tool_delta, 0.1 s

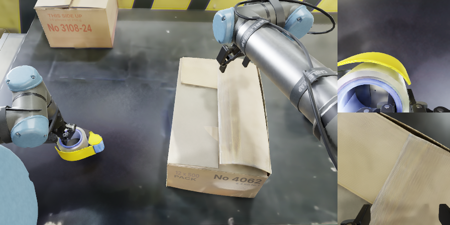R 236 629 655, -10 99 1, 91 9 40, 87. L -335 790 456, 0 100 0, -100 0 -5, 18. Camera 855, 3 80 60, 100 -3 0

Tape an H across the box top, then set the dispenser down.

R500500500 L498501488500499500482
